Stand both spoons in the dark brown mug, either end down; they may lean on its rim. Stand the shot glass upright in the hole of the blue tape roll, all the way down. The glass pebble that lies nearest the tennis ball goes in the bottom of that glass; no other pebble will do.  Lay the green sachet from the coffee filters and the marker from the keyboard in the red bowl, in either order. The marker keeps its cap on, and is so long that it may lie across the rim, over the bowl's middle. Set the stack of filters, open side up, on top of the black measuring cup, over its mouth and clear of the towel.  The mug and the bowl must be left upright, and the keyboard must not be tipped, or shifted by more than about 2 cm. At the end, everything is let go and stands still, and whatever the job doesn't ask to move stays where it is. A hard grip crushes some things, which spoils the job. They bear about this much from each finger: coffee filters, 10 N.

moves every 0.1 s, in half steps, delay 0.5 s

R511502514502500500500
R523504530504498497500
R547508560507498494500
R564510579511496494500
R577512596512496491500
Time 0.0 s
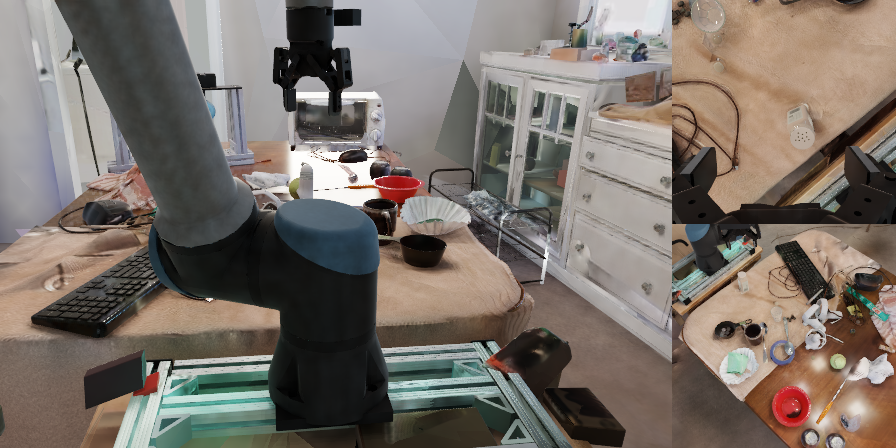C520 R490532472501600499580499440085

R581512602512496491500
R583512603512496491500
R583512601513496493500
R571512585511496494500
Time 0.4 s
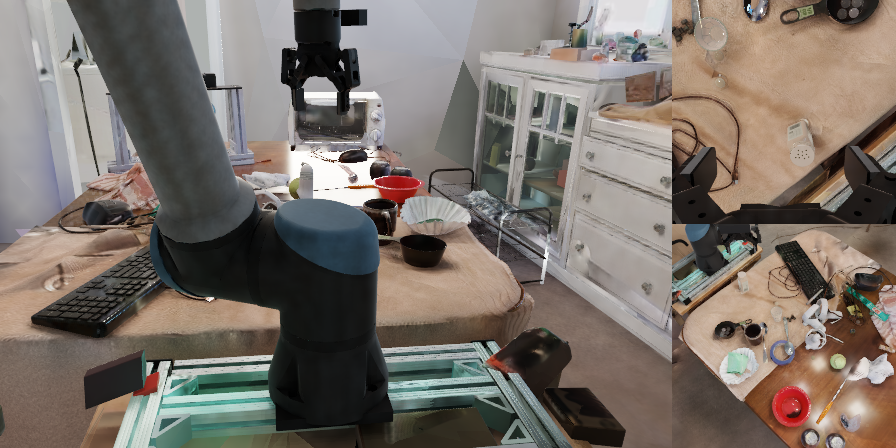C520 R495532479503600502581499441085

R558510574509498494500
R541508549507498494500
R530506537
R515504515
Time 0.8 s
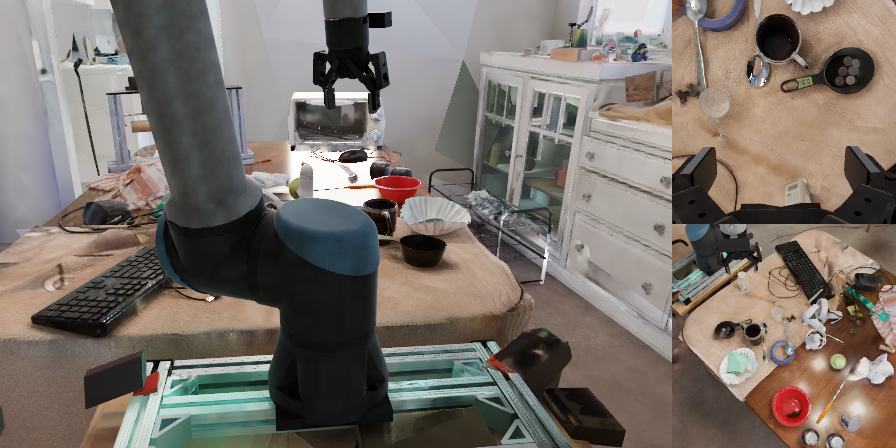C520 R509534497508599511582500443085

R508504507
hold
hold
hold
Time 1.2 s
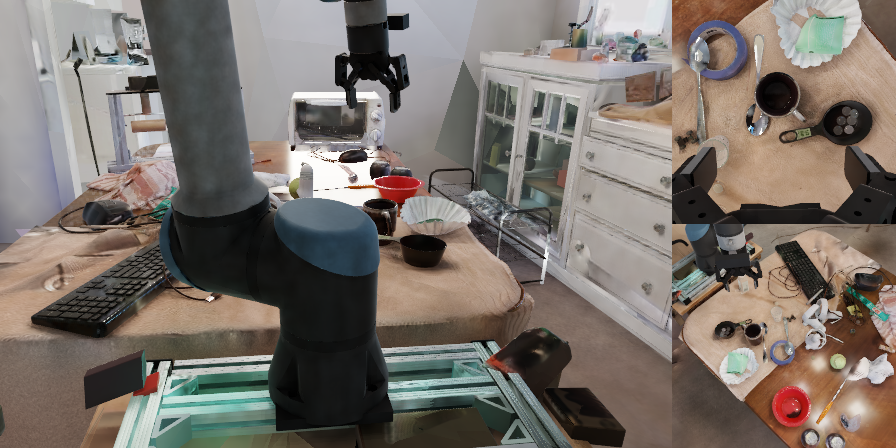C520 R519535510511598517583500444085

hold
R504514501503510504460
R511526504505518505460
R523550512512538510460
R530566516515550511460
R535580521517562515463
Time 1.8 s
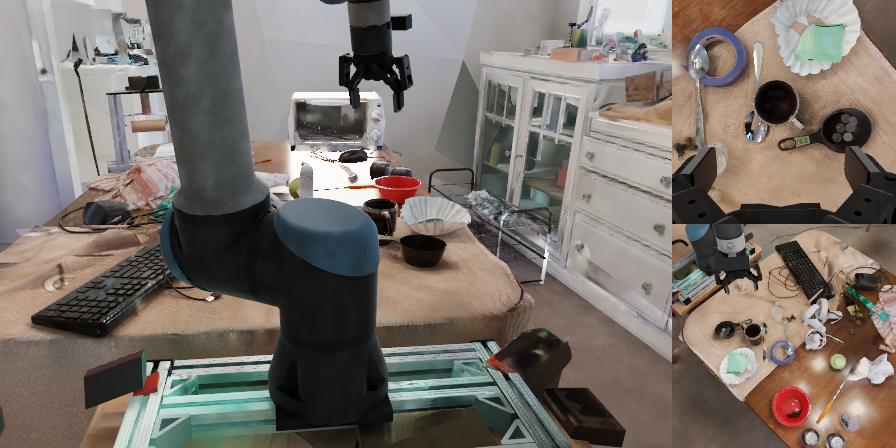C520 R520536511512598517583500444085

R535582521517562515473
R537582521518564517482
R537584521518564517500
R539584520518564517500
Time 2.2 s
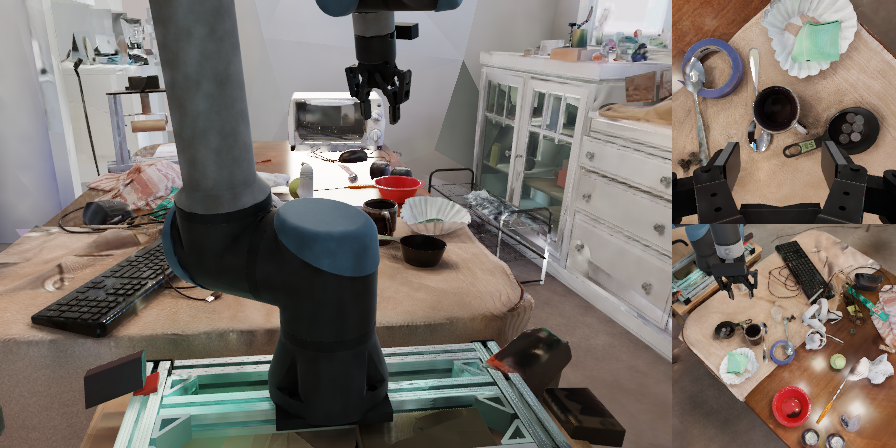C520 R524543513511597521571507430045

R537584521517564515500
R537582521517564515500
R537584521517564515500
R539584520520562516500
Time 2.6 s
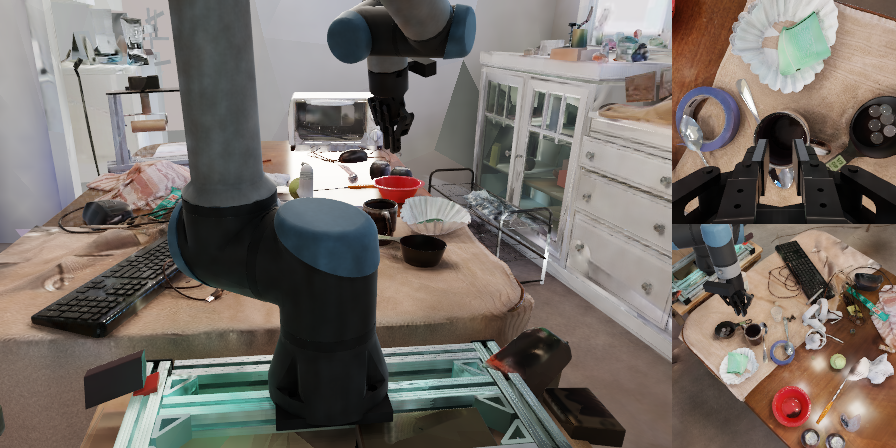C520 R531557517511596527537521410018

R537582519520562516500
R532572518515554515500
R528562515513548512500
R520544510508534509500
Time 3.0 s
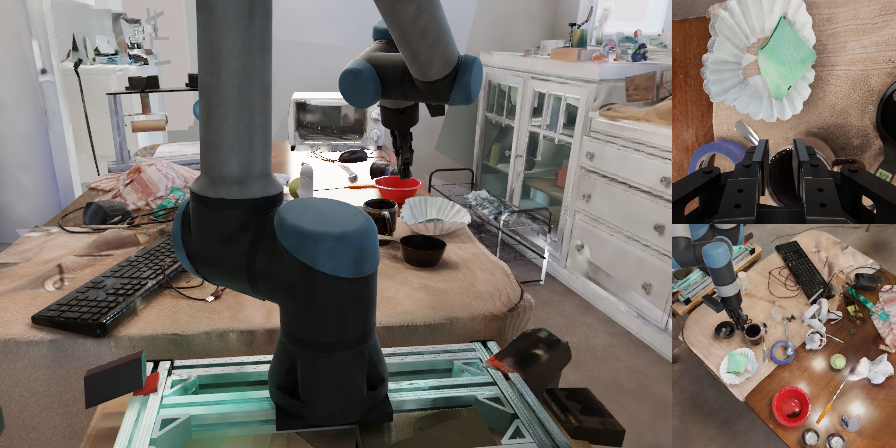C520 R538572521515593533497534406018

R513532505507524505500
R505514503503510504500
R502506502
hold
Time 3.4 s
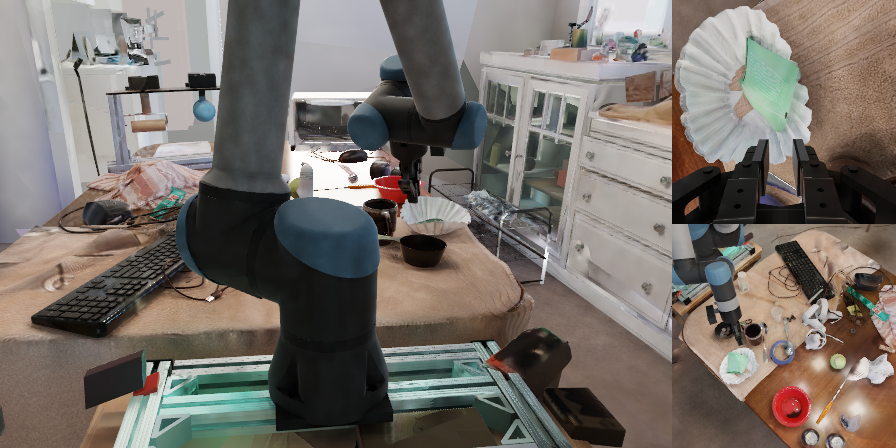C520 R543584524518591537466541415018

hold
hold
hold
R507514503502502500500
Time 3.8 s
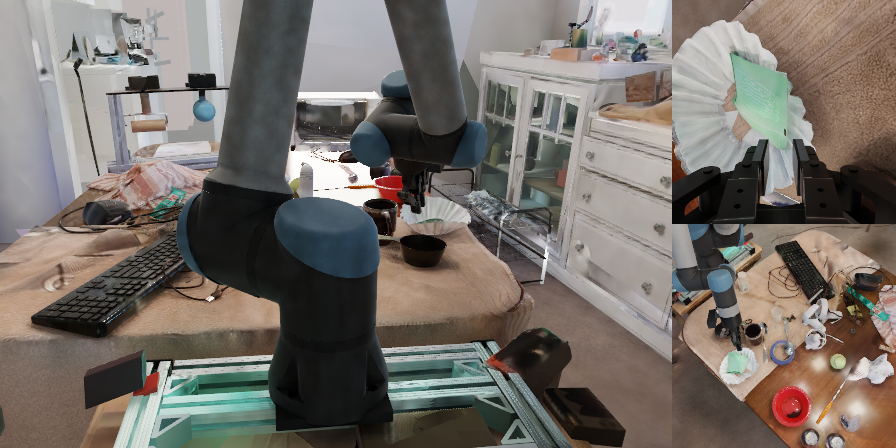C520 R545589525521590537454543422018

R511528506505502497500
R515542513
R512544516
R510542516
R507536515
R504522509
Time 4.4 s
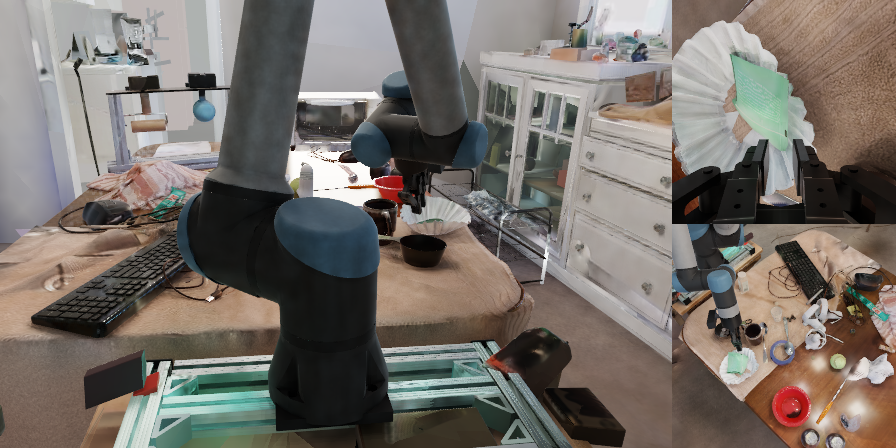C520 R546590525521590538453543423018

R501510506
R500500500500500500482
R498500500500500500482
R498500500498500500483
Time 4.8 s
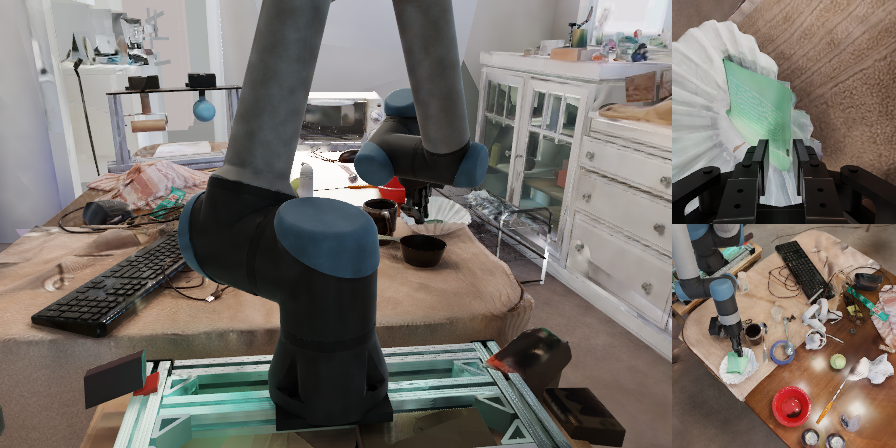C520 R548597528522589539453545424018

R498502500498500500489
R498502500498500500490
R498500500500500500491
R498500498500500500491
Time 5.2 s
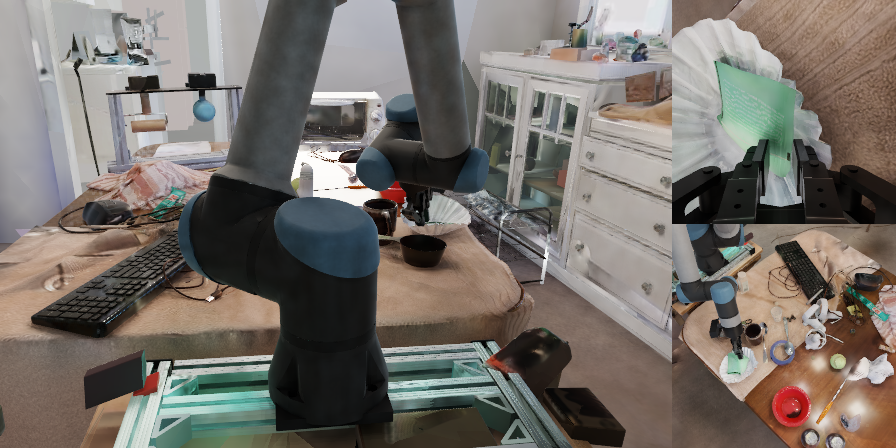C520 R549599529522589539453545424014

hold
hold
hold
hold
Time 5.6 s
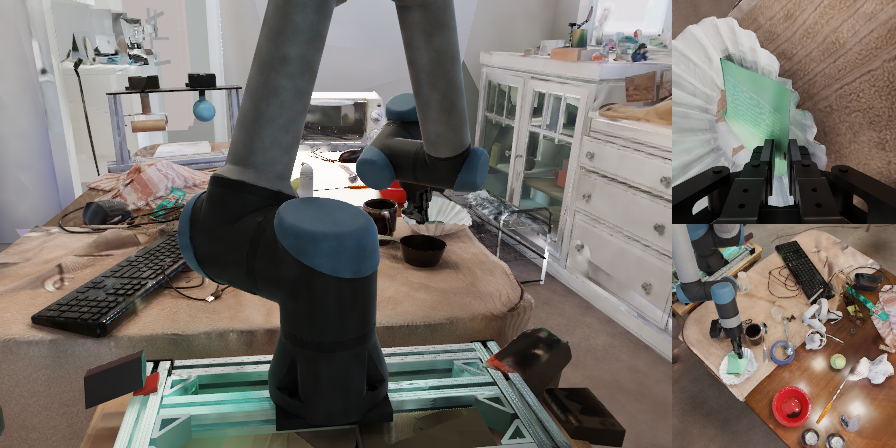C520 R549599529522589539453545424009

R500480500
R500460500
R493428508
R489410515502500500493
R465402538508500498494
R447406558514502497500
R429418582518504496500
R428424593518504496500
R439448611520504496498
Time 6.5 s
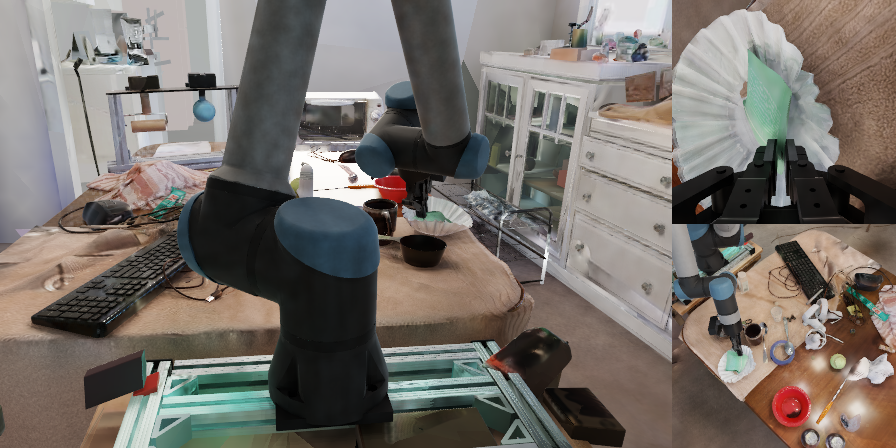C520 R548592529522590538453544423005

R452466622522504495498
R479496633523504495498
R494512636523504495498
R508526637522504495498
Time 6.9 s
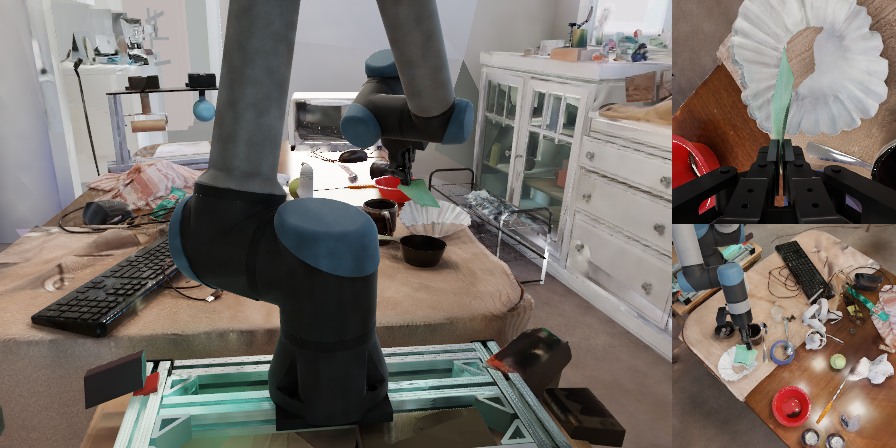C520 R538576539523587544452550428002

R508528637522504495498
R510528635521504494498
R509530631521504494498
R508526615518504496498
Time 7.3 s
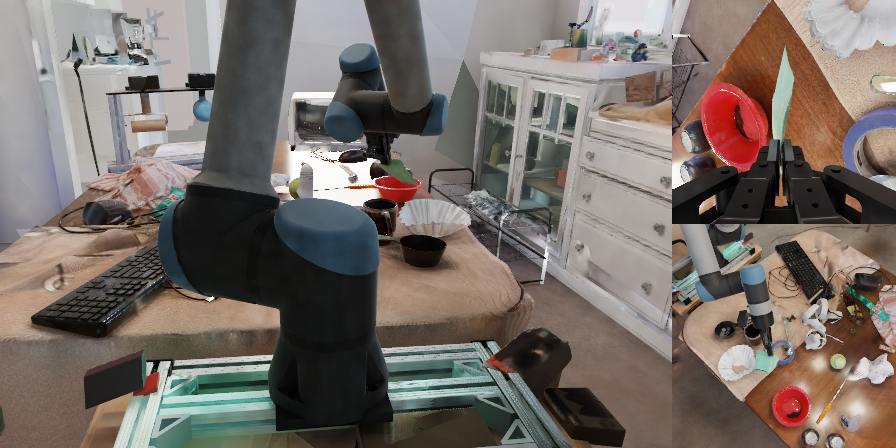C520 R531572561527579555452560436002

R506522599516504497498
R504514569512502498498
R504512548508502498498
R503506522
